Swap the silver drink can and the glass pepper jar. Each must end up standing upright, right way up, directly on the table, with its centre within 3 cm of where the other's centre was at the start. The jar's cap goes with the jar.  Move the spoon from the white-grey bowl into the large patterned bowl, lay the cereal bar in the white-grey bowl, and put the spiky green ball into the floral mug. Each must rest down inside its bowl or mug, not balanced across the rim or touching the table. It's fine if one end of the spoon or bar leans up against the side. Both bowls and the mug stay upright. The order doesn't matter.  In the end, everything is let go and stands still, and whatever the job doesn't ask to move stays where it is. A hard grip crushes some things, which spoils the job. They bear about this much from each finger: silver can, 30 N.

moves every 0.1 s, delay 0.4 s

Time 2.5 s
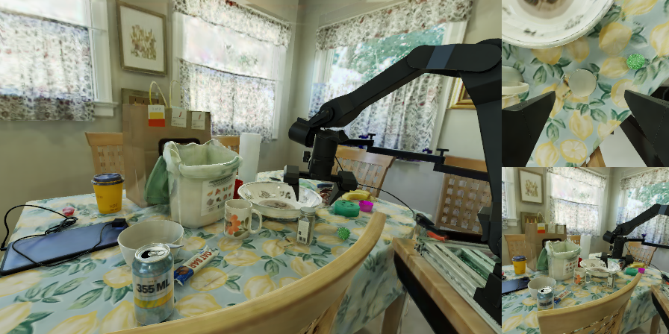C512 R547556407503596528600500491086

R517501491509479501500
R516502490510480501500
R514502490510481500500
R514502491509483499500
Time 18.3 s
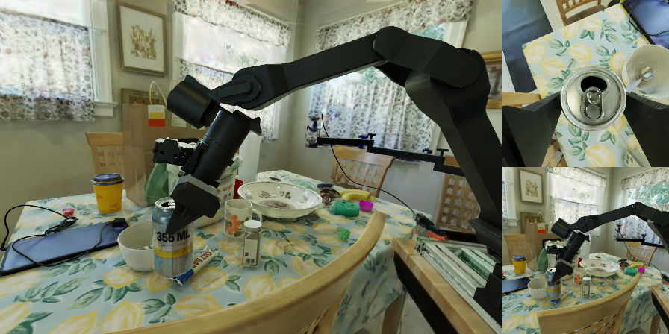C512 R471536338450587492482499598063

R532478497499503499500
R513492500
R503499500
hold
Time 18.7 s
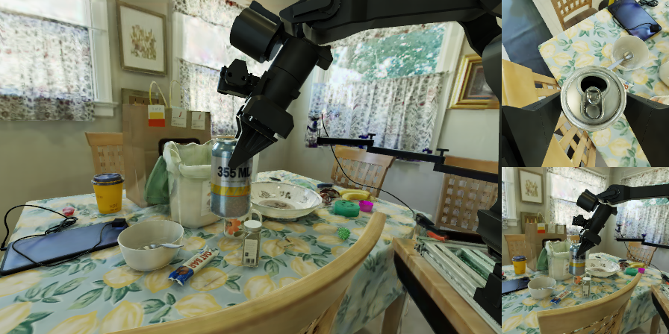C512 R493513339450587496492501600063

hold
hold
R500505510500505500500
R502518536500517499500
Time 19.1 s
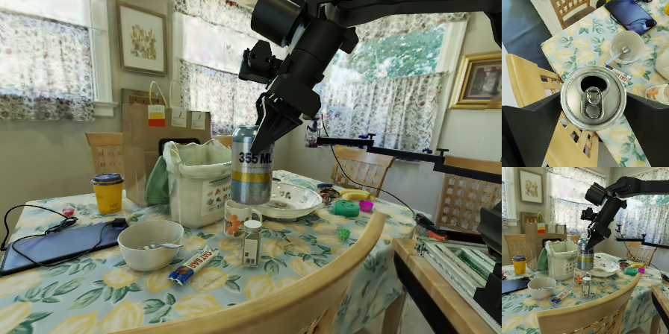C512 R497511339451587496493501600063

R510536569500532498500
R525550597501546498500
R544559609501554498500
R565561608501558499500
R579558594501556501500
R583550573502551502500
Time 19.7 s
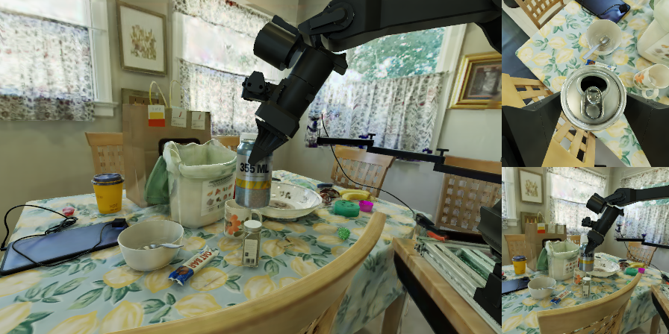C512 R500524364454588515531500595063

R571538549503540501500
R547523527502525500500
R519509510501510501500
R504502501
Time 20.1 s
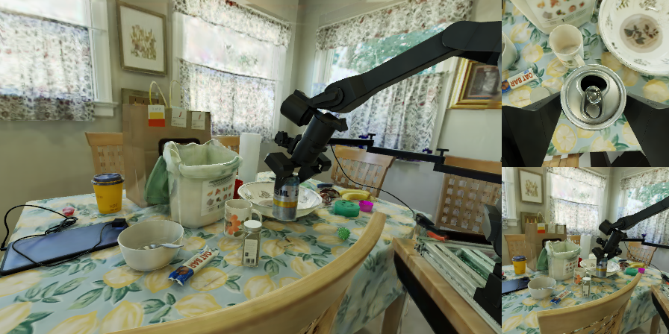C512 R530547404479587544589498546063

hold
hold
hold
hold
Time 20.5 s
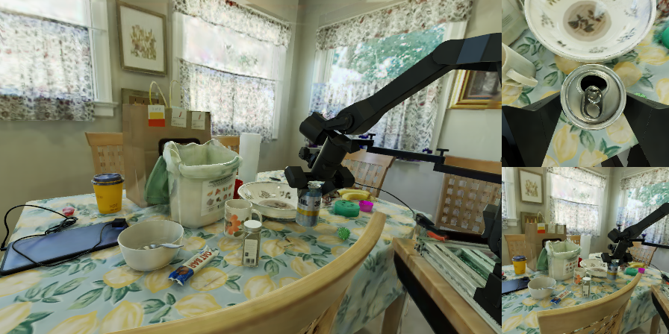C512 R542552411489586549597498525063

R500505500500503500500
R500511500500506499500
R500514500500507499500
R500513500500505500500
R500513501500504500500
R500514501
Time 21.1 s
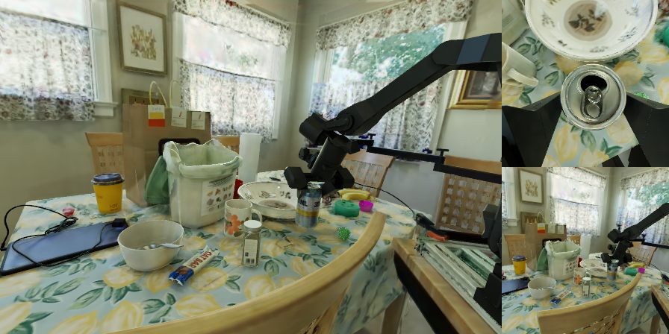C512 R542554411491586550598498522063

R501514501
R501514500
R500513500
R500513500
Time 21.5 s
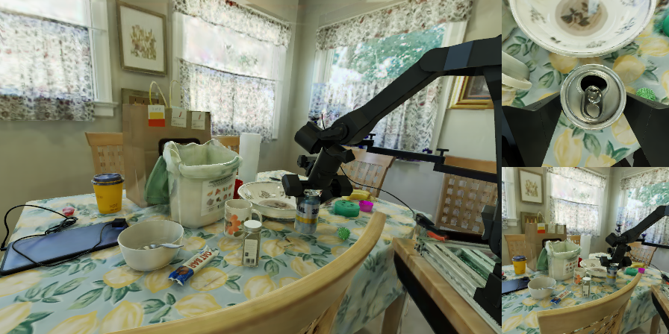C512 R542559411495586551599497516063

R500510500
R501508500
R500504499500501500523
R500502500500501501523
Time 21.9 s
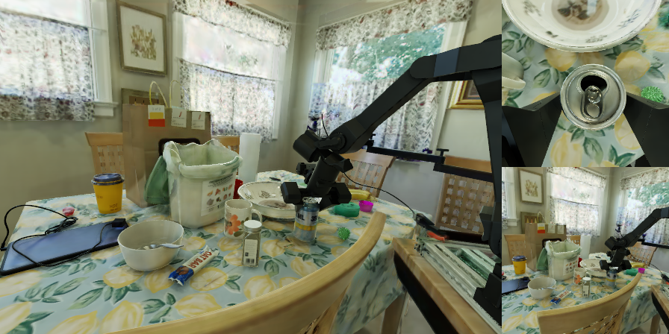C512 R542564411495586551599497516063

R501501500500500500514
hold
hold
hold
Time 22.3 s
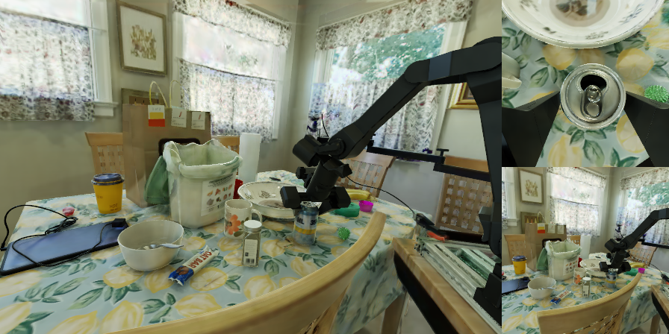C512 R542566411495586551599497515089

hold
R500494499
R500488499
R500485498
R500485498
R500485498
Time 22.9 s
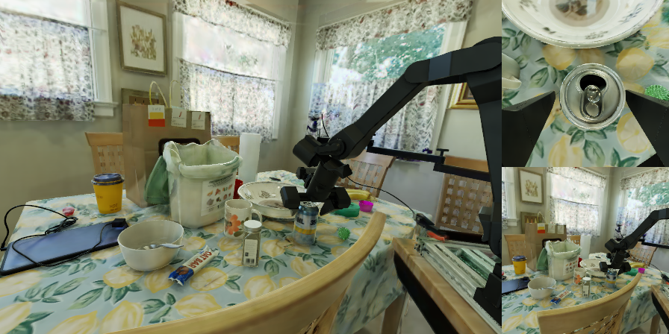C512 R543566411495586550599497515086

R500485498
R500485498
R501485498
R500485499
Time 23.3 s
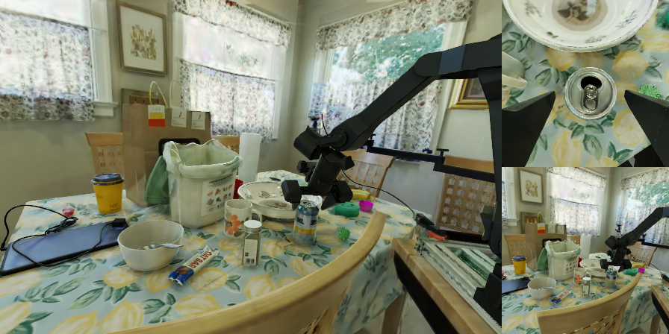C512 R543560410495586550599497516086

R500485498
R500485498
R500485498
R500491499
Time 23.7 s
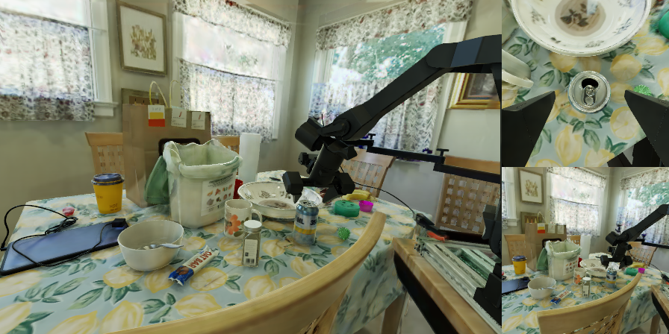C512 R543554410495586550599497516086

R500497500
hold
hold
R494499500
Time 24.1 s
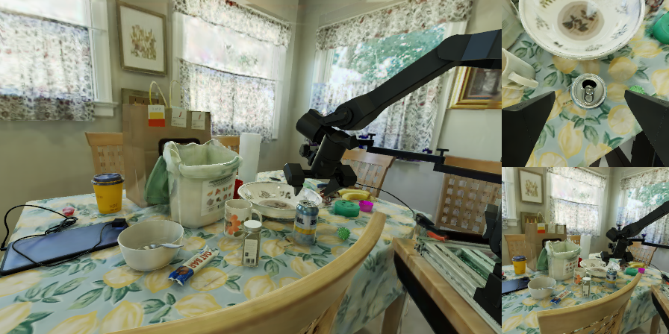C512 R543549409495586551599497516086

R477498498500496500500
R454497495500491501500
R433497489500487501500
R417499479500484500500
R406501466500482500500
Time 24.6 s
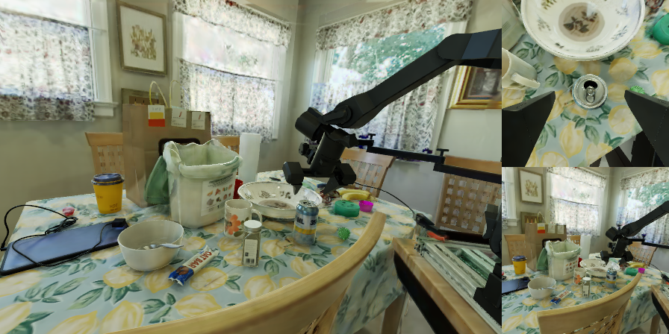C512 R539549409494586551598497517086

R403505453500481500500
R406508442500480501500
R415511433500481500500
R427511430500483500500
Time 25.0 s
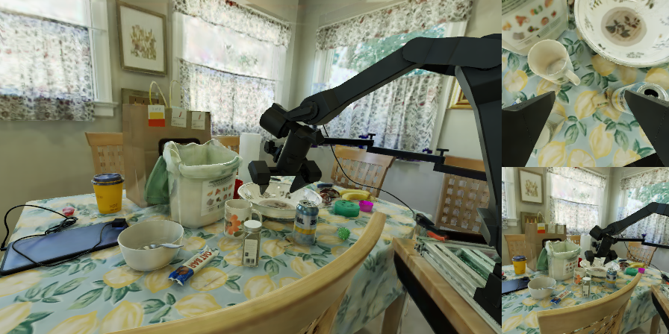C512 R507549400483586548592497538086

R443512435500486500500
R459510448500489501500
R477507468500493500500
R491502488
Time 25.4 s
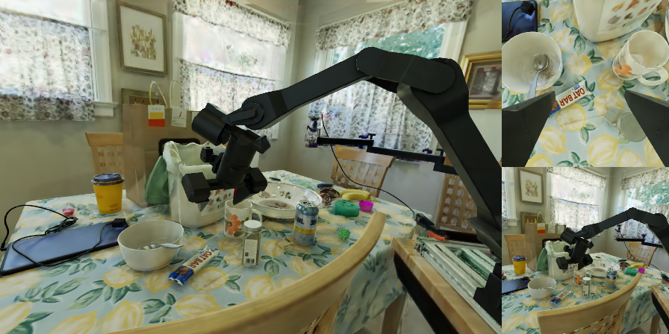C512 R473554373471586542579497561086

R498499499
hold
hold
hold
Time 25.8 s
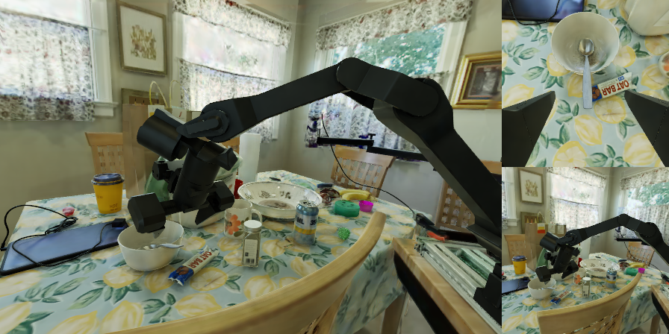C512 R462557358467586538572497569086

hold
R498505500498500499495
R497511501496501497495
R497513502495501496491
R497513503496500497491
R497513503498500498491
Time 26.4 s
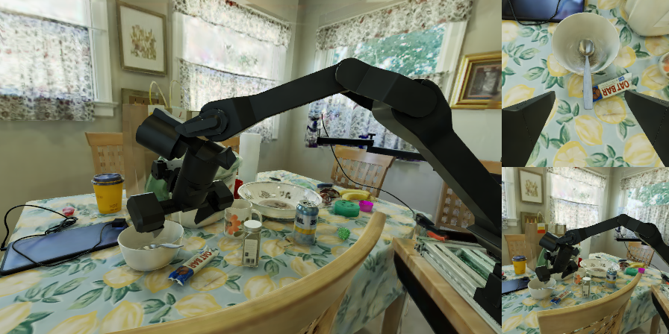C512 R461557359467586538572497569082

R497513503499500499491
R497512503499500499491
R497513503499500500491
R497513503500500500491
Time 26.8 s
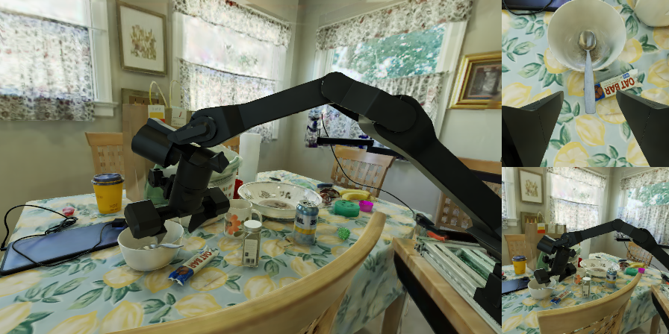C512 R460563360471590533573498569070

R498514503500500500491
R499508502
R499502501500500500491
R500500500500500500495
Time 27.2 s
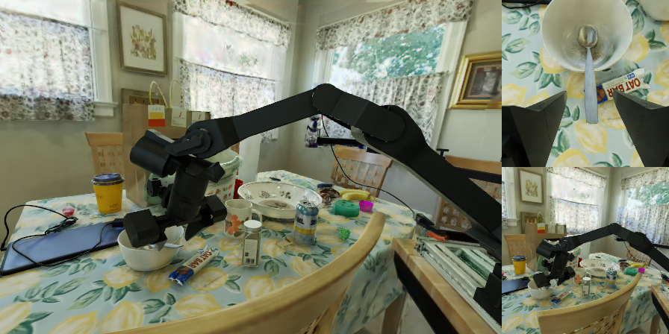C512 R459568361472590532573498569039

R500500500500500500491
R501501500500500500491
R500499500500500500491
R500500500500500500491
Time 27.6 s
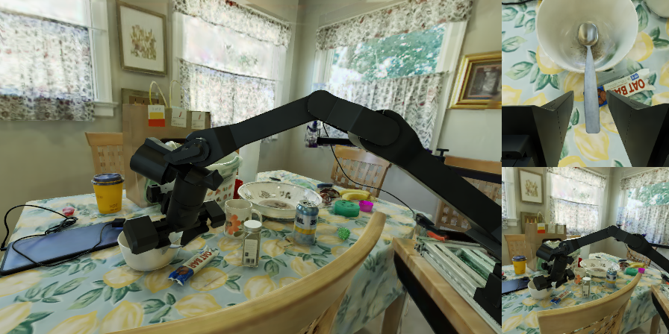C512 R459570361472590533573498569041

R500500501500500500491
R501502500500500500492
R500500500500500500491
R500500500500500500492
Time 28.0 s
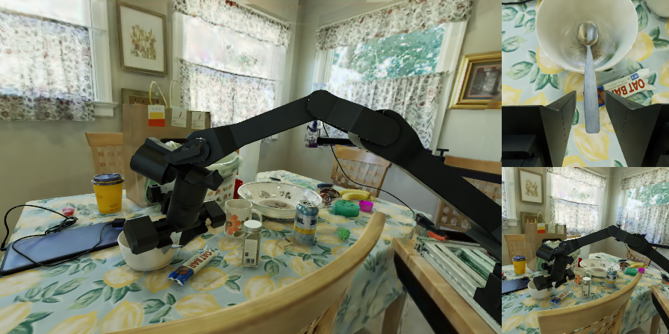C512 R459569361472590533573498569017

R500499500500500500494
R500500500500500500495
R499500500500500500495
R500494500500500500505
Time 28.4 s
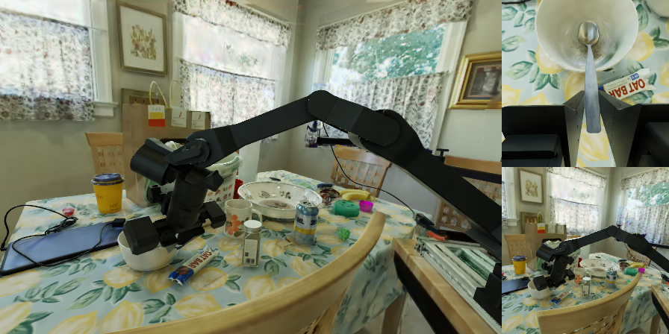C512 R459570361472590533573498569014

R500488500
R500485500
R500484500
R500484500
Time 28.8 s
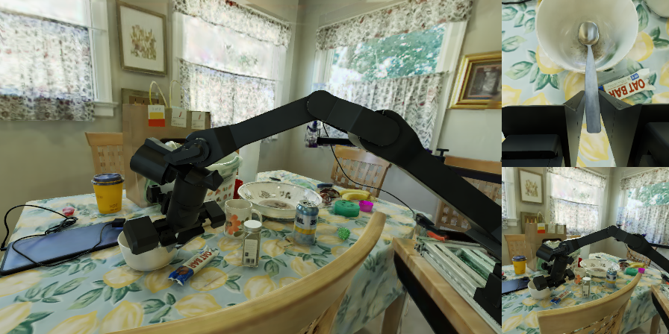C512 R459569361472590532573498569014

R500485500
R500485500
R501484500
R500490500
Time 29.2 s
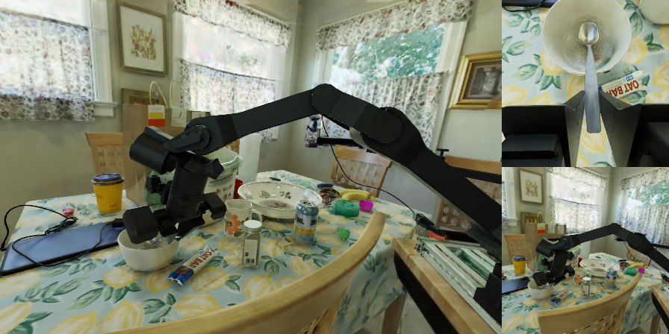C512 R459564361472590533573498569014

R500496500
hold
hold
hold
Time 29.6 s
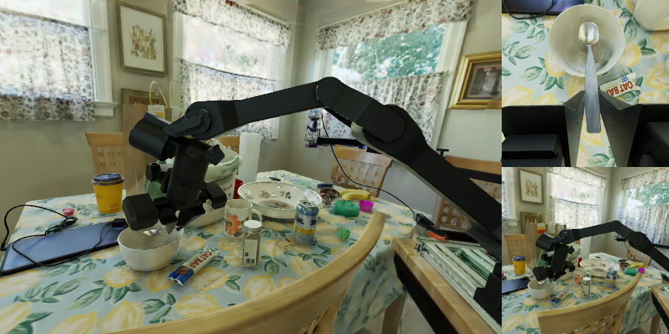C512 R459558361472590533573498569014

hold
R502497502
R511488507500501500500
R523479514500503499500
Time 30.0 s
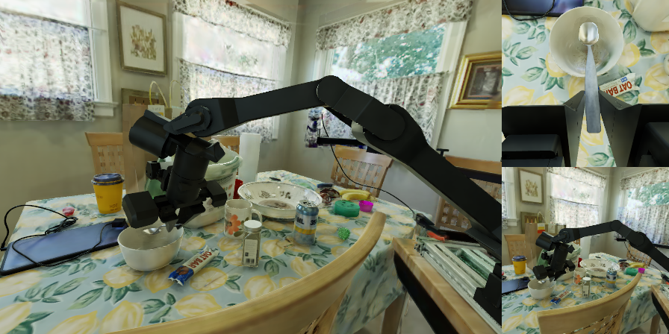C512 R459558361472590533573498569014

R535469519500505499500
R546465521501505499500
R555464520501505498500
R561467518501506498500
R562471514501506498500
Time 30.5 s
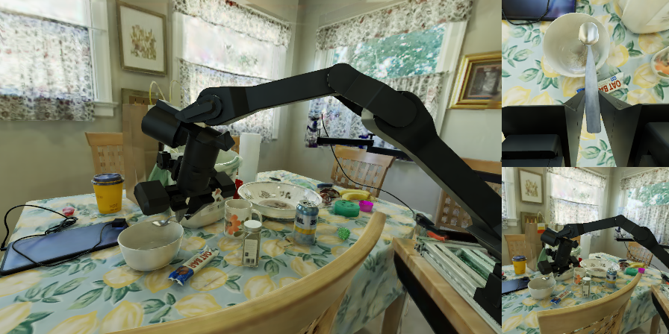C512 R467550366474590534575497566014

R560478509500505498500
R552484506500505499500
R541490503500504499500
R525495501
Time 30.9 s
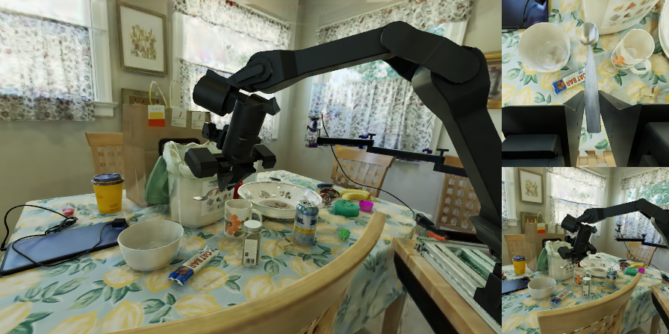C512 R490536374478590537580495560014

R510498500
hold
hold
hold
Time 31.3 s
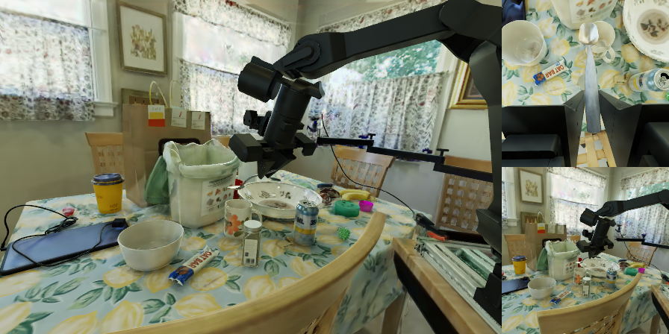C512 R507531376481591538583494556014

hold
R500503506
R498511522501502502500
R498521544501504503500
R502531564502506503500
R511538579503507504500
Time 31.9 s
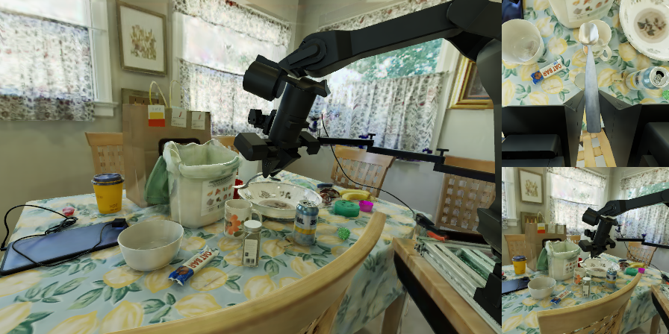C512 R507530376481591538583494556014

R522544589504507504500
R535546592505507504500
R545546587506507503500
R552542578506507503500
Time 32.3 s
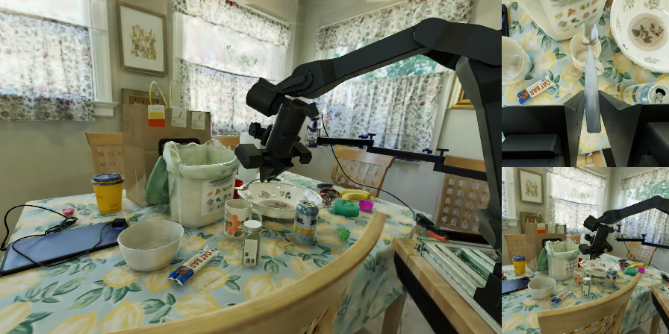C512 R508542400480588542587497549014

R551537564505506502500
R543528546505505501500
R528517526503503500500
R511508509
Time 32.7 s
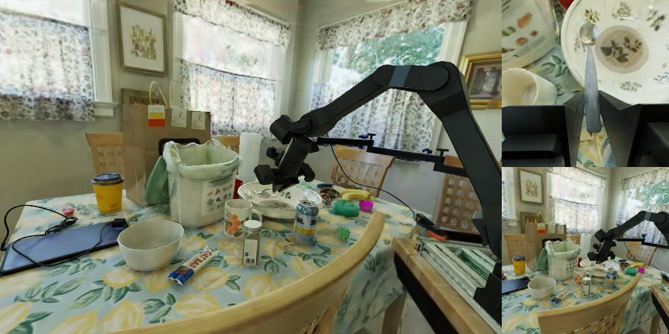C512 R526560435480584551592498539014

R502502501
hold
hold
hold
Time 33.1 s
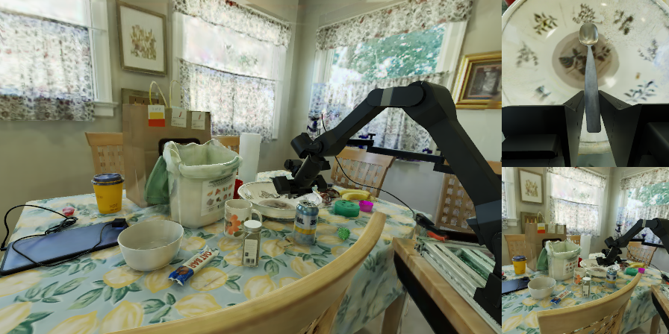C512 R538567448482582555594497535014

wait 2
R499505501
R499511500
R499513500
R500513499
R500510500
